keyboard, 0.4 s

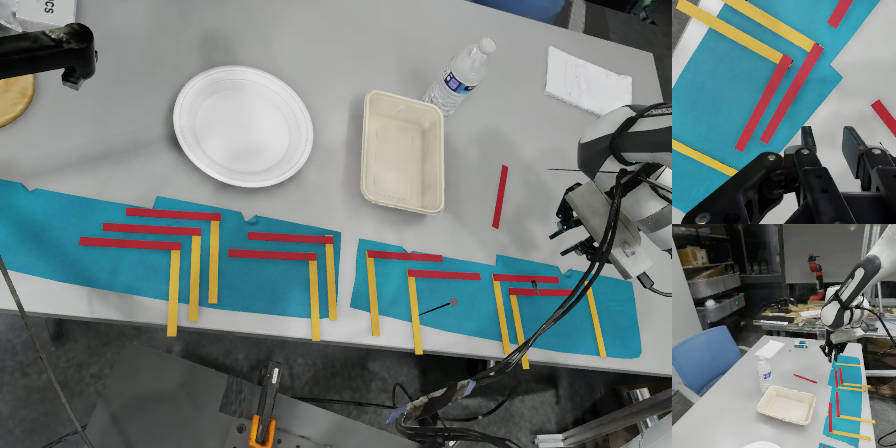R 629 735 342, 0 100 -1, -55 1 84, 27. Camera 865, 29 88 38, 95 -31 0

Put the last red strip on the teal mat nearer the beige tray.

> d2 r1 w57 q16 x1
